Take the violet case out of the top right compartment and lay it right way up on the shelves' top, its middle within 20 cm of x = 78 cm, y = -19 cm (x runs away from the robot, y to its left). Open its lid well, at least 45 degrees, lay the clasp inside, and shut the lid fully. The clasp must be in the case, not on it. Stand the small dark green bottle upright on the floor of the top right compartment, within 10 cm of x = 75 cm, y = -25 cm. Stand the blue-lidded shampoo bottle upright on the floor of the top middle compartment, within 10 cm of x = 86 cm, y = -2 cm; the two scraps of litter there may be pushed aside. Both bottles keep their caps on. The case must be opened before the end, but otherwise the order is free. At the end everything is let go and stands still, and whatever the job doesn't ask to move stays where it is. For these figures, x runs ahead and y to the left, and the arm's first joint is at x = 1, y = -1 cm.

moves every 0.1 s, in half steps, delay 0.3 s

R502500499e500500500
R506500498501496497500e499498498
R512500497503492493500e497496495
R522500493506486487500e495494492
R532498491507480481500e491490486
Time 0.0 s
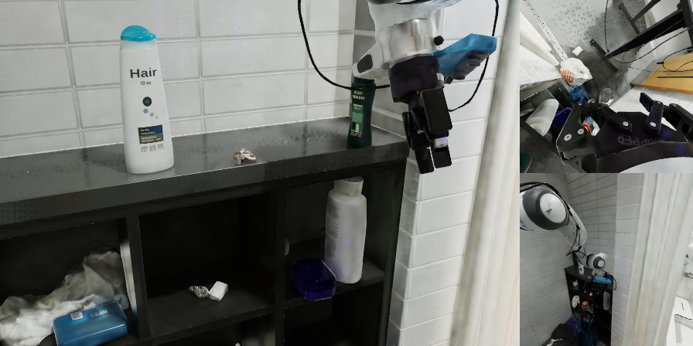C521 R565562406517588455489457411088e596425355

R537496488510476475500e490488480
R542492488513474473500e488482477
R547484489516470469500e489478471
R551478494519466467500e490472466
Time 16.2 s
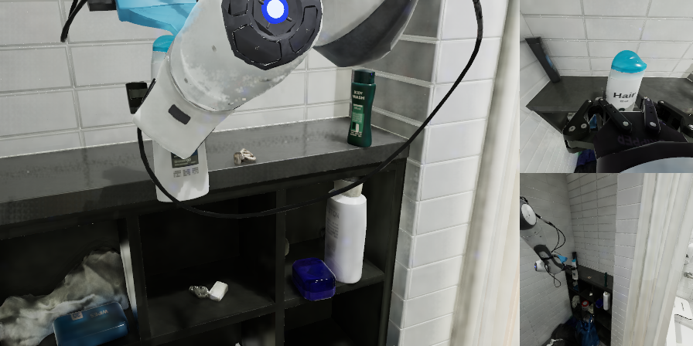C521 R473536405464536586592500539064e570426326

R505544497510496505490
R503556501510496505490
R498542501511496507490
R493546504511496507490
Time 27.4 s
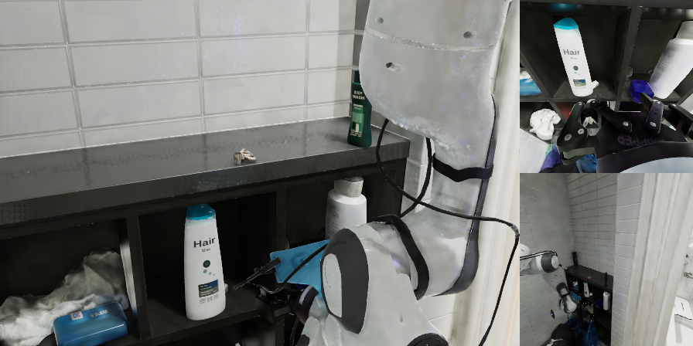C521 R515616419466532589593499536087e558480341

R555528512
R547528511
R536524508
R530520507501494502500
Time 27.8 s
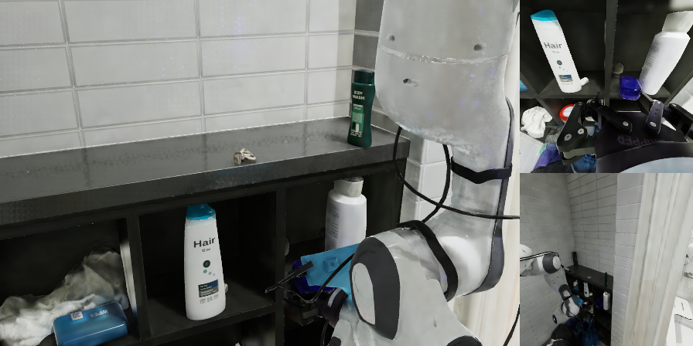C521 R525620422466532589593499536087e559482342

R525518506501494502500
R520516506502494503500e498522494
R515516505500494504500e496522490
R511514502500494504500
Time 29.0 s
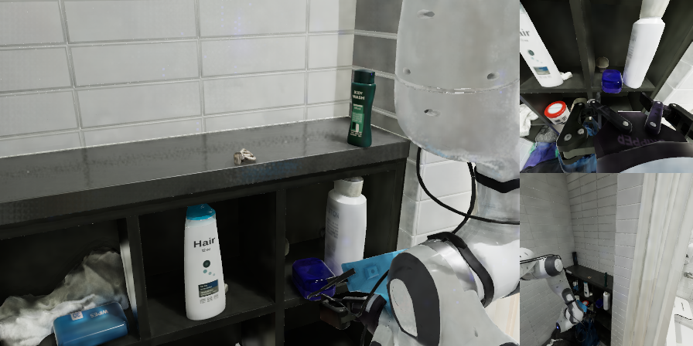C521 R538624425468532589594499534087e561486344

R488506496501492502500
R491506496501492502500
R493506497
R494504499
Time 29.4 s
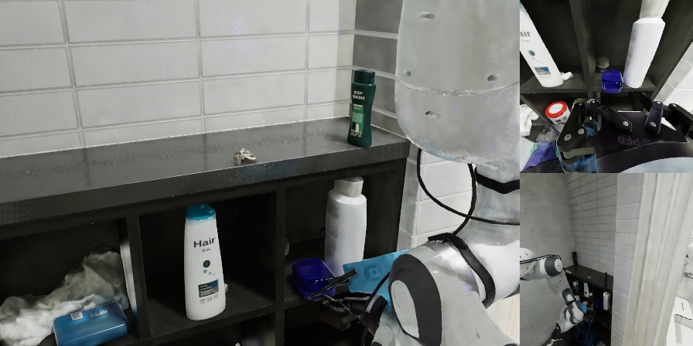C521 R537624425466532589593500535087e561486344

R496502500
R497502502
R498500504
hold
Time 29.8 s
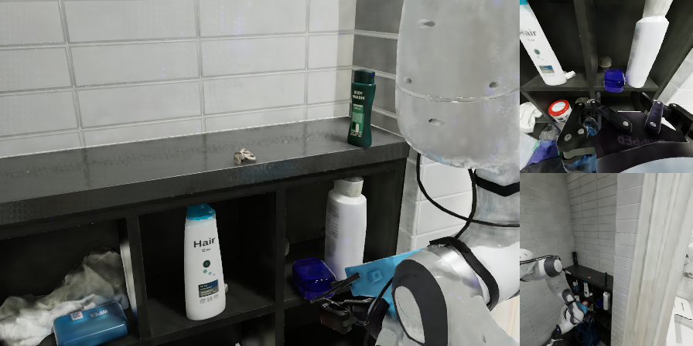C521 R537625424464531588592500538087e560487343

hold
hold
hold
R488516522500506500500
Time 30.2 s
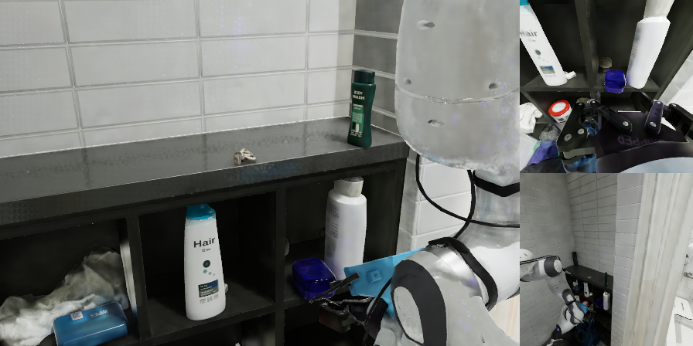C521 R536625424464531588592500538087e561488343

R475532542500512500500
R466540566499514498495
R469542579498516497495
R476538579500514496500
R490530559500512496500
R493526549498510494500
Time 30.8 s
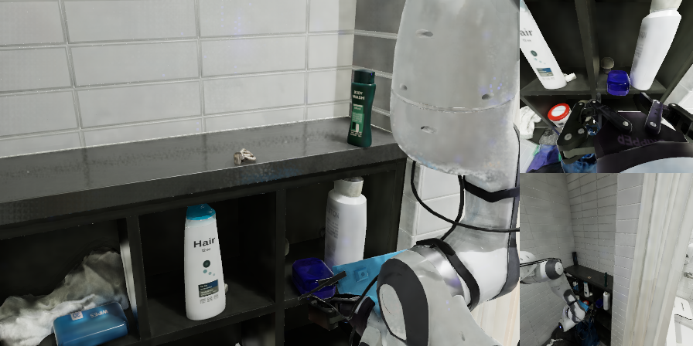C521 R531627431465530589593502536082e563492345

R494524539498510494500
R493520538498508494500
R494516535498508494500e528526522
R497514533497508495500e526522522
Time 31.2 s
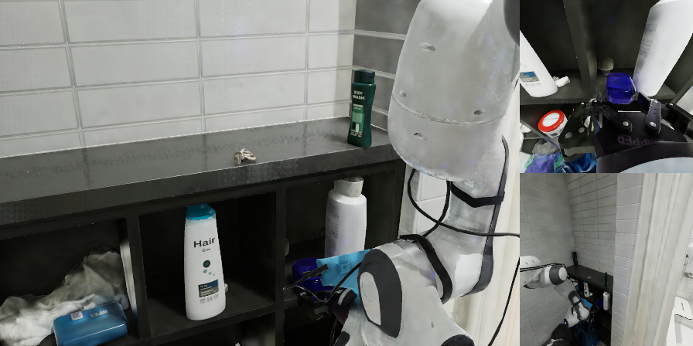C521 R528630439467530589594502535082e566498348

R502514525497508495500
R499512522497506495500
R497512518497506495500
R497512518497506495500
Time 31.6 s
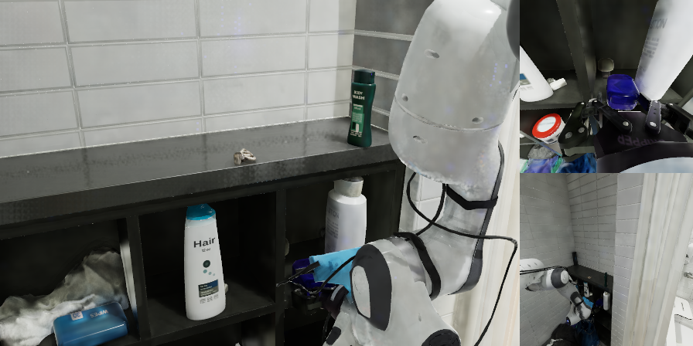C521 R527631443468529590594501533082e569501349

R497512518497506495500
R500512514497506495500
R502512511497506495500
R503510505497506495500
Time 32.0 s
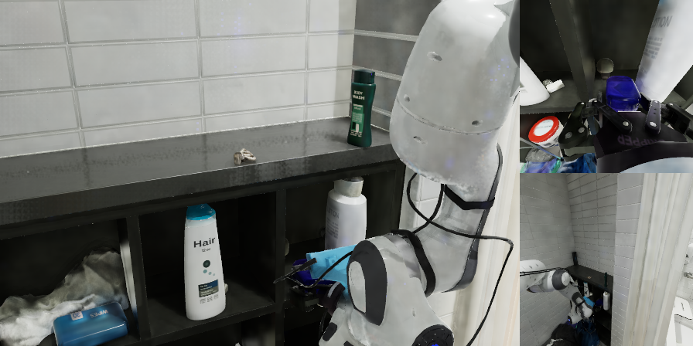C521 R526631446468529590594501533082e570503350

R504510502497506495500
R504508502497506495500
R504508502497506495500
R507506503498506497500
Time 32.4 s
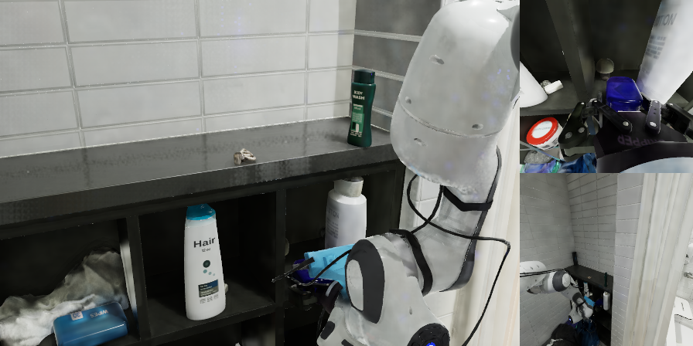C521 R526632447468529590594501533082e571504350

R507504503
R506502501
hold
hold
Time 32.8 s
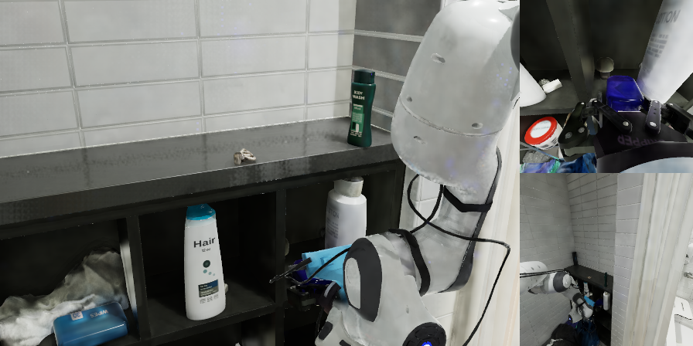C521 R526632447470530590595500532082e572504351

hold
hold
hold
R500498500500498500460
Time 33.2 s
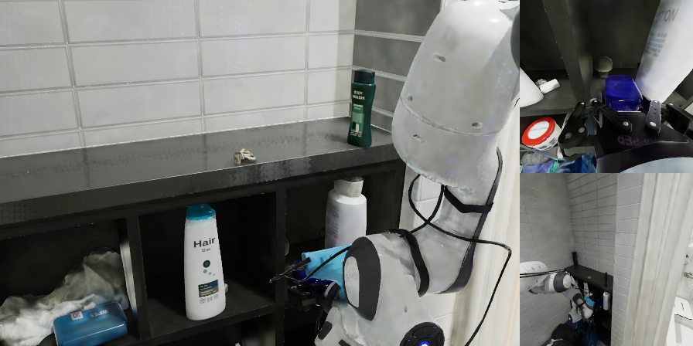C521 R527633447471531591595500531082e572504351

R500498500500498500460
R500498500500498500460
R500498500500498500460
R500500500500498500460
R500498500500498500460
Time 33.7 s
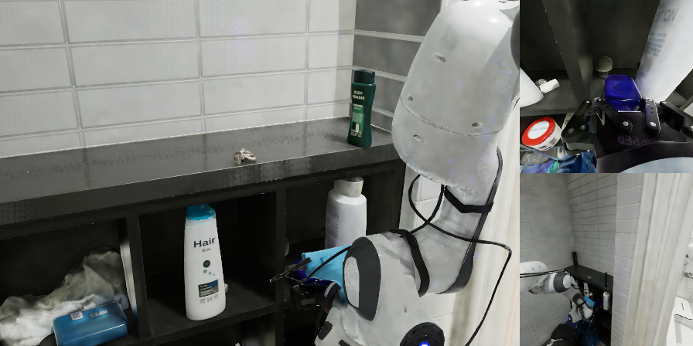C521 R527633447471531591595500531069e572504351

R500498500
R500500500
hold
R499500498
R506478475
R512458452
R521454425
R527452407
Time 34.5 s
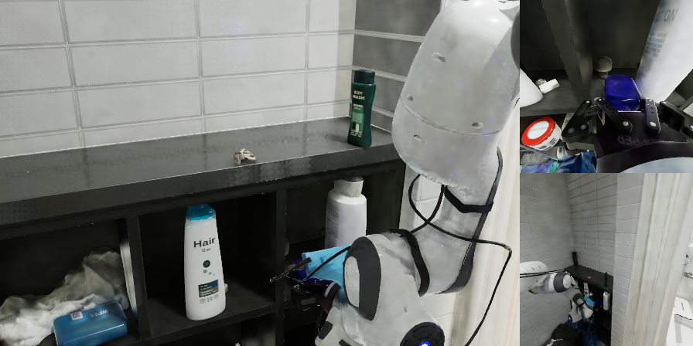C521 R527633447471531591595499531069e571503351

R530452398
R526458422
R524426430
R523392436
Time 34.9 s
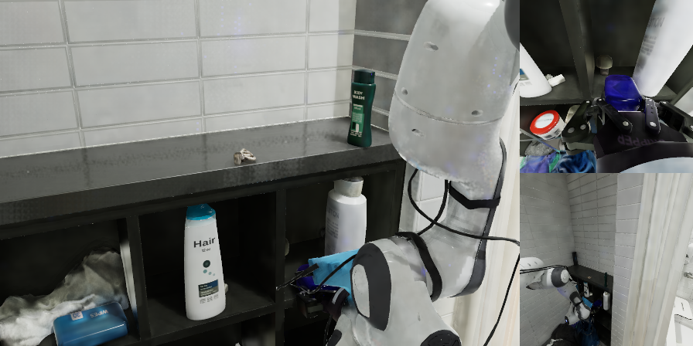C521 R529631437470532590595498533069e567497348

R516354450500502504490
R510328463
R507356474
R507350481500500504490
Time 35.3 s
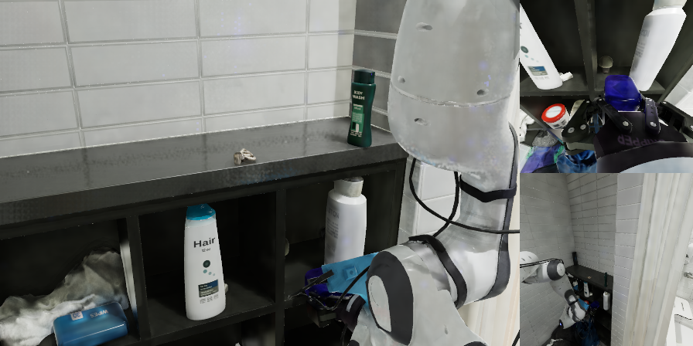C521 R532624428468532589594498534069e562486345

R507348481
R506338480499496503490
R501326478498494504490
R499320477498492504490
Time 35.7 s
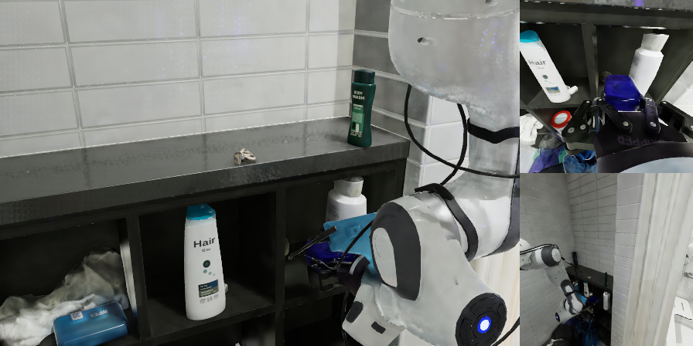C521 R532605427469531590594498533069e560468343

R499320477496494505490e540332447
R501320476498494504490e551336442
R500322474498494504490
R490338495498494504490
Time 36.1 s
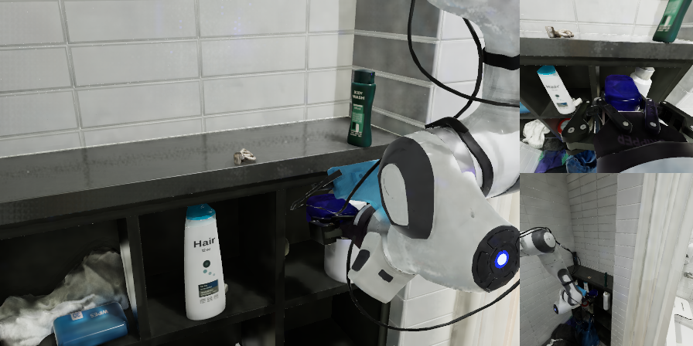C521 R531583428467530589593498536069e563449339

R482356521497494502490
R474402549
R467442568
R464476575
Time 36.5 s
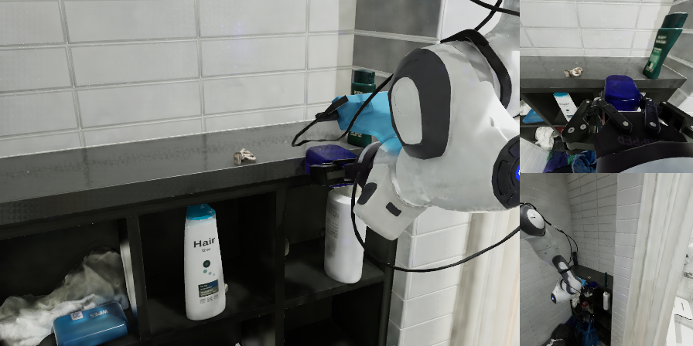C521 R529561428464531588593500538069e569433334

R466496562
R467510556
R468518551
R466518547e477542517
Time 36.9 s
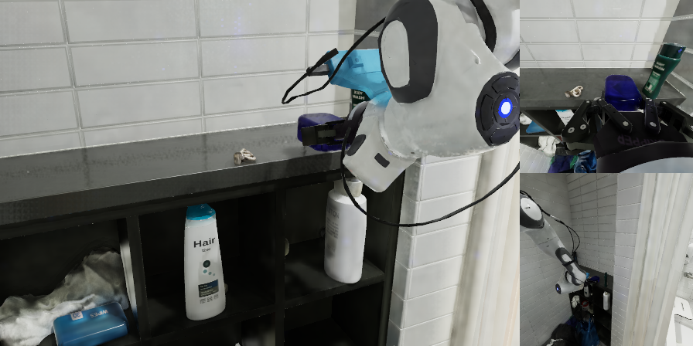C521 R526553438464531588593501538069e572428335

R468516544e481540515
R470512538
R474508526
R477510517
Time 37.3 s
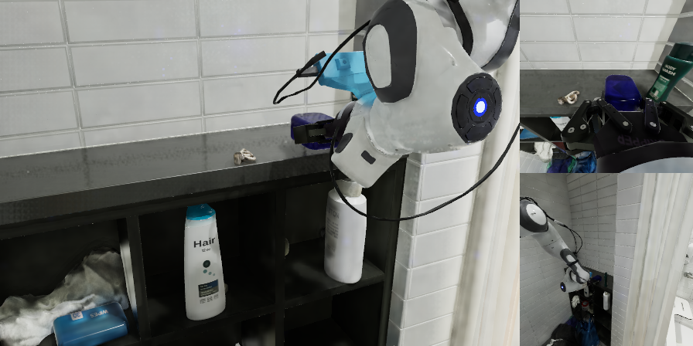C521 R524556444464532588593500538069e571432338

R481512512
R485514510
R486516509
R486516509
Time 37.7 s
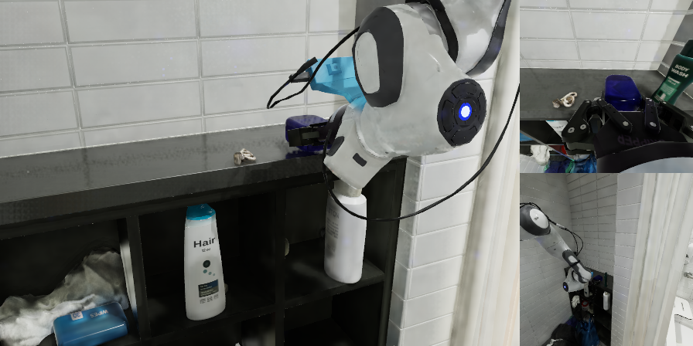C521 R523558446464532588592499538069e569436339

R486510509e487518499
R486504509e489514498
R487504506
R488504503
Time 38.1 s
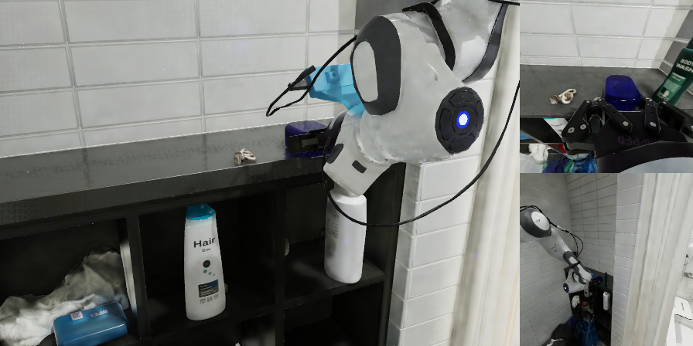C521 R522560446464532588592498539069e568437339

R487504501
R488502500
R490502499
R494502499
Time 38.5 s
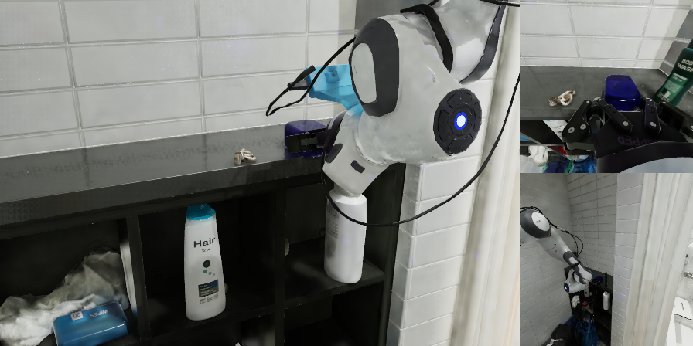C521 R522560447464531588592499538069e568438339

R494502499
R497502499
hold
hold
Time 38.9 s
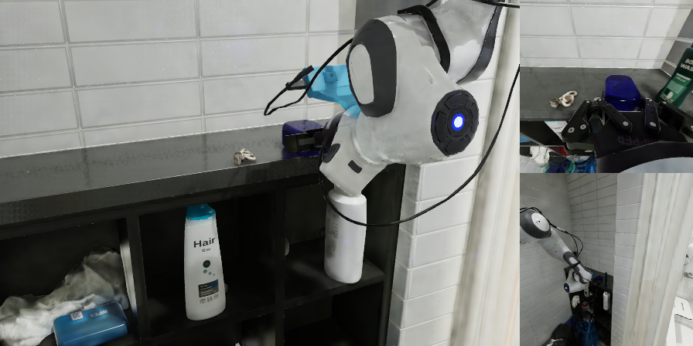C521 R521560447463531588592500539069e567439339

hold
R499502498500500500517
R499504498500500500517
R499502498500500500517
R500500500500500500511
R501494502
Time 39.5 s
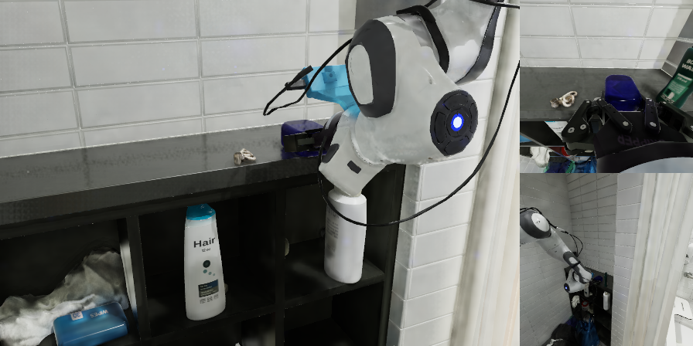C521 R521560447463531588592500539074e567439339

R500490504
R502490503
R504492502
R504492502
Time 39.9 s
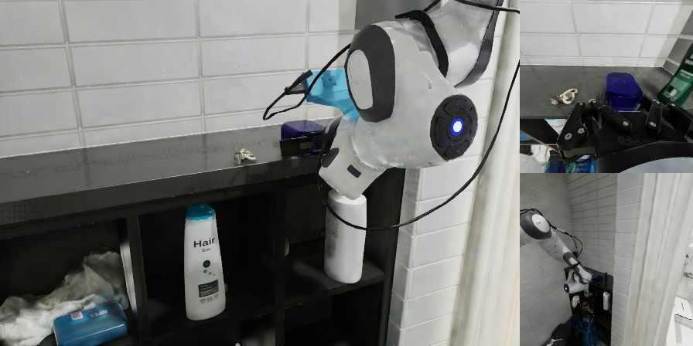C521 R521562447463531587592500539085e567440339

R503494501
R503494501
R502494499
R506482494504500502500
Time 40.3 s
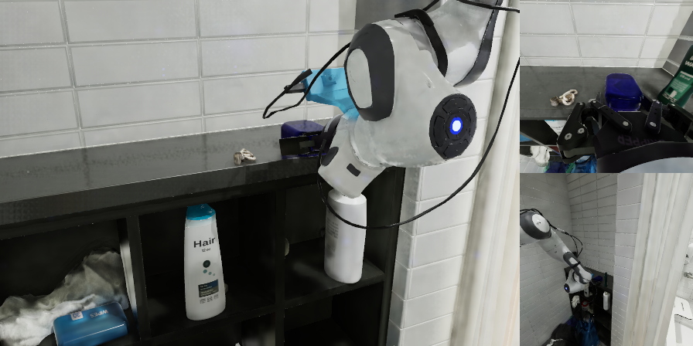C521 R521561447463531587592500539085e567440339

R509470492507500503500
R511464488509500504500
R514464484509500504500
R511472484508498502500
R509482485506498501500
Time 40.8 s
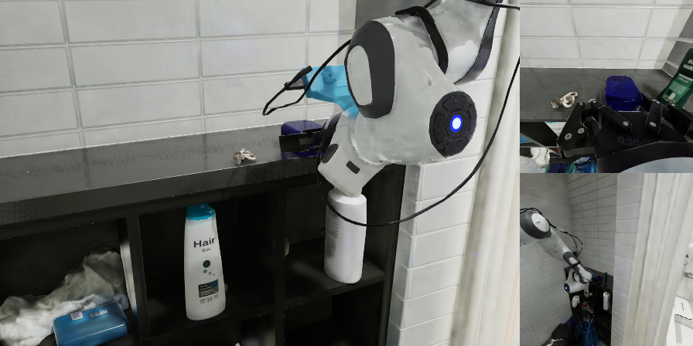C521 R521559448463530588592500539085e567439338

R506488487
R505490490
R504492491
R502492492e493498485
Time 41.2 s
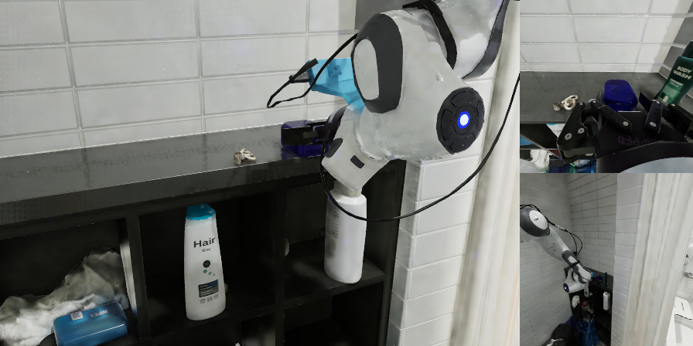C521 R522557447463528588592500539085e568437338

R502494492
R500494493
R500496496
hold
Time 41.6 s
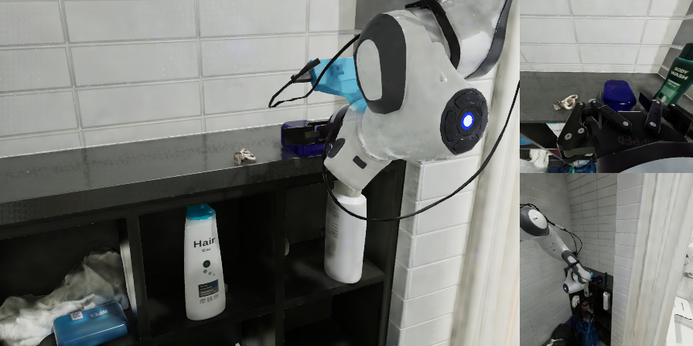C521 R522556446462527589592500539085e568436337

hold
R502500503
hold
hold
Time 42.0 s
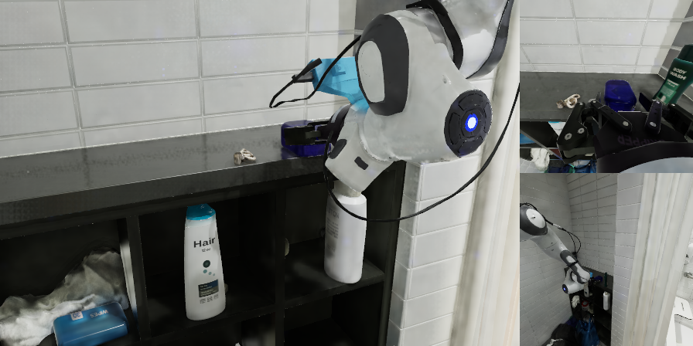C521 R522555445462526589592500540085e567436336

hold
R498502501500500500460
R498502501500500500460
R498502501500500500460
R498502501500500500460
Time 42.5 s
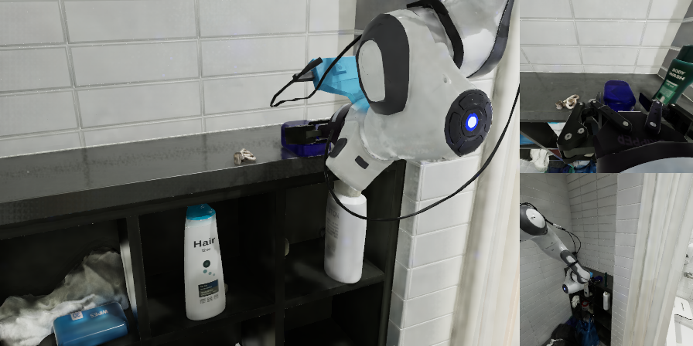C521 R522555446462526589592500540082e567436336

R498502501500500500460
R498502501500500500460
R498502501500500500460
hold
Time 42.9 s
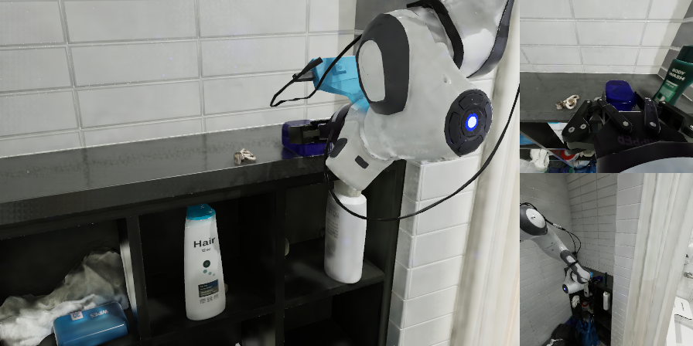C521 R522555446462526589592500540067e567436336

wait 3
R498500501504500491490
R497496499508500483490
R494492499515500467490
R494488499519502455490
R492486498522502448490
R489488498521502447490
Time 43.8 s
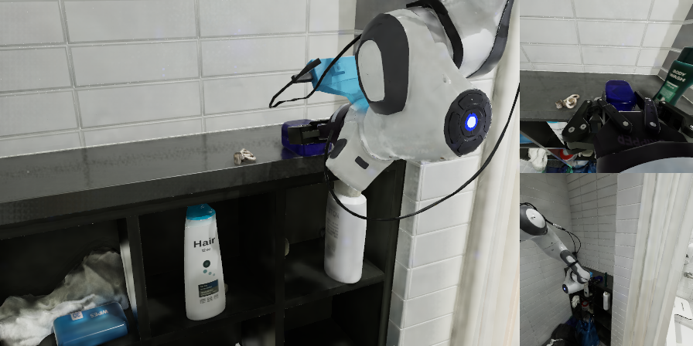C521 R522555445462526589591494540067e567436335

R487490499520502445490
R488492500521502444490
R489494502521502444490
R488496503521502444490
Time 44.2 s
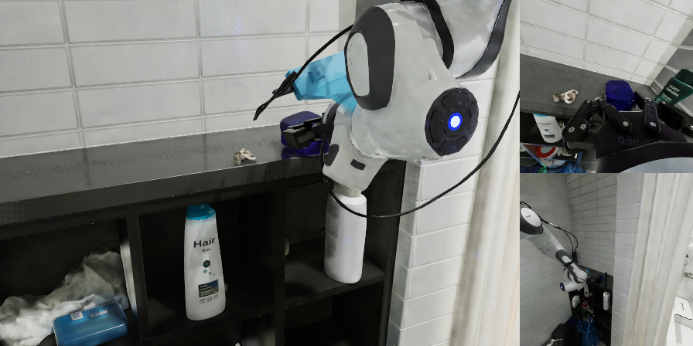C521 R521551444468524592587469538067e564436330

R487498501521502444490
R485500502521502444490
R482500502521502444490
R482500502521502444490
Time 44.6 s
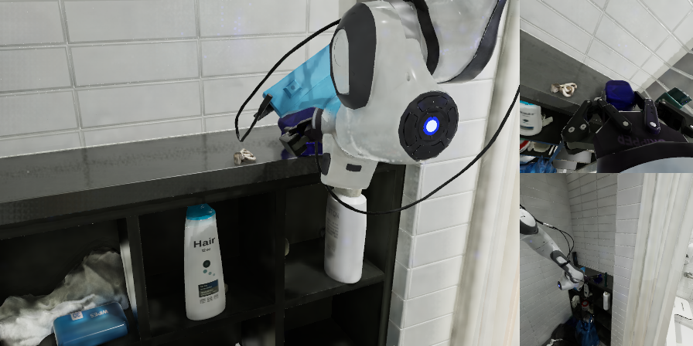C521 R519549443474520595576444533067e561438326

R482498502523502443490
R481498503523502443490
R479496501524502445490
R479496501526500443490
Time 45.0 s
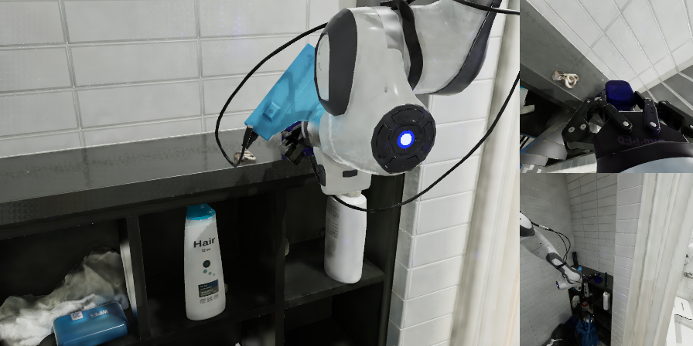C521 R517549442480517596559423526067e558441321

R479498501526500443490
R479498501526500443490
R479500501527502445490
R479500501529502444490
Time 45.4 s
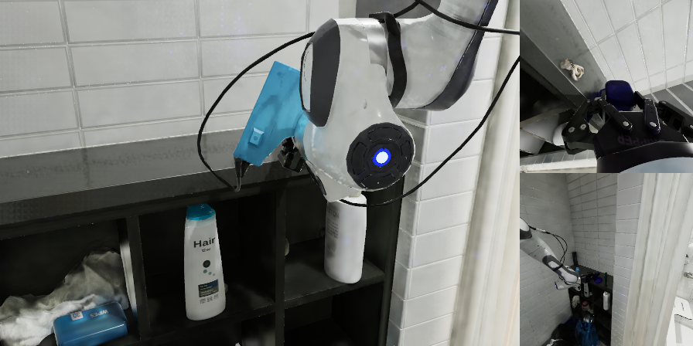C521 R515549441483512598536409518067e555445318

R482500502524502452490
R483500503520500461490
R489498505514502474490
R493496507510502482490
